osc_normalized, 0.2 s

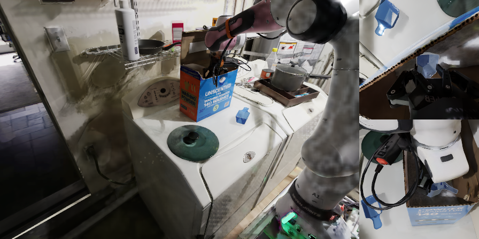R 640 -180 151, 7 0 -100, 49 87 4, 64. Camera 1 537 564, 65 -49 -58, -59 -80 2

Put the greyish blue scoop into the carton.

[0.000, 0.001, 0.003, 0.000, 0.000, 0.000, 0.34]
